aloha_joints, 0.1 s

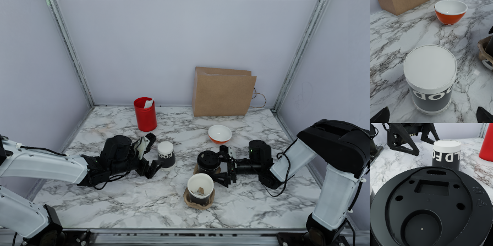R joints 31 106 24 60 -48 -14, 245 -105 69, 15 96 -23, 99 -16 -2, 93. L joints -45 82 28 25 1 -1, 271 121 94, 61 -63 -48, -72 -70 1, 92. Camera -176 9 646, 77 -1 -64, 0 -100 1
[-0.787, 1.438, 0.490, 0.436, 0.018, -0.009, 0.98, 0.546, 1.848, 0.426, 1.055, -0.842, -0.248, 0.99]

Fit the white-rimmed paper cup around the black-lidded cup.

[-0.787, 1.438, 0.490, 0.436, 0.018, -0.007, 0.99, 0.553, 1.840, 0.425, 1.073, -0.828, -0.241, 1.00]
